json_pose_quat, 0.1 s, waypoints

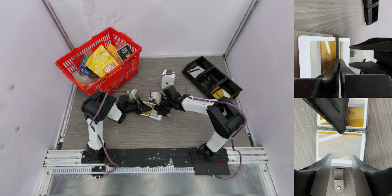R 271 -41 34, 20 63 -75, 96 -29 2, 40. L 291 20 23, 41 -85 -32, -11 -40 91, 0. Camera -171 10 952, 50 2 -86, -1 -100 -3
{"right": {"position": [0.271, -0.041, 0.034], "rotation": [0.204, -0.749, -0.562, -0.288], "gripper": 0.040}, "left": {"position": [0.291, 0.020, 0.023], "rotation": [0.545, 0.810, 0.070, 0.206], "gripper": 0.000}}

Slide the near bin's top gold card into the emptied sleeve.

{"right": {"position": [0.266, -0.044, 0.031], "rotation": [0.203, -0.752, -0.563, -0.275]}, "left": {"position": [0.293, 0.018, 0.025], "rotation": [0.548, 0.808, 0.071, 0.206]}}
